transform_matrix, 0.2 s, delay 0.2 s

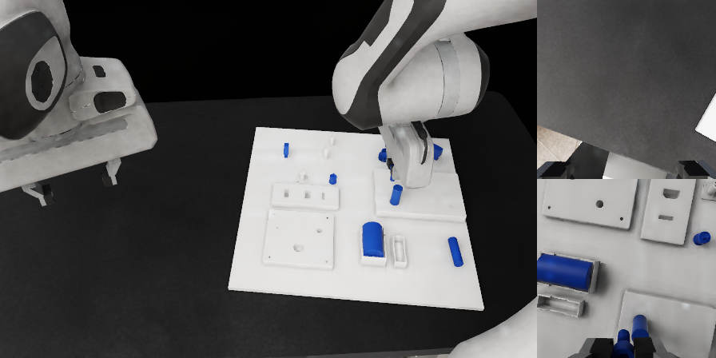R 473 -248 115, -9 -3 -100, 100 1 -9, 11. L 334 190 256, 0 -1 -100, 33 -94 1, 58. Camera -121 3 710, 70 -6 -71, -8 -100 0
right matrix: -0.009 0.996 -0.089 0.473 1.000 0.007 -0.026 -0.248 -0.025 -0.089 -0.996 0.115; gripper: 0.011
left matrix: 0.943 0.333 -0.003 0.334 0.333 -0.943 -0.006 0.190 -0.005 0.005 -1.000 0.256; gripper: 0.058

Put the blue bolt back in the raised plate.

right matrix: 0.096 0.982 -0.163 0.511 0.995 -0.096 0.011 -0.304 -0.004 -0.164 -0.987 0.099; gripper: 0.000
